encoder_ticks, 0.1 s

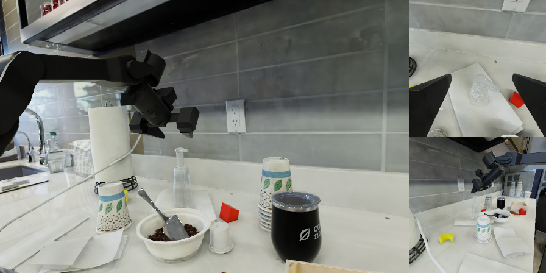R joints 21 116 122 -44 0 0, 524 206 228, 74 29 -61, 37 -93 0, 86. Camera 123 -326 284, 69 72 -10, 72 -70 -6
2291,3366,3433,1552,2044,2044,86

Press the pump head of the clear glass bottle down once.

2291,3344,3445,1532,2043,2045,86
